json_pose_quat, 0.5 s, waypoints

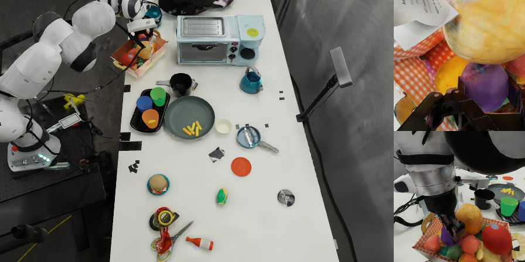R 585 425 104, -1 -10 -99, -100 7 0, 54. Camera 447 -711 1207, 17 42 -89, 93 -36 1
{"arm": {"position": [0.585, 0.425, 0.104], "rotation": [0.039, 0.680, -0.732, 0.035], "gripper": 0.054}}

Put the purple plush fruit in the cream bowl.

{"arm": {"position": [0.586, 0.429, 0.141], "gripper": 0.013}}
